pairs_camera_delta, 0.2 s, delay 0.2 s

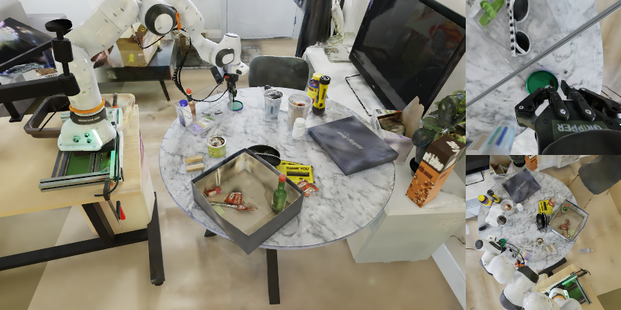R -8 -308 1614, -2 74 67, -25 -65 72, 24. Camera 907, -1 -73 -68

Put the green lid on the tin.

position x=+8 y=+3 z=+13 rotation rx=+0.9 ry=+0.5 rz=-0.5 grip=-1
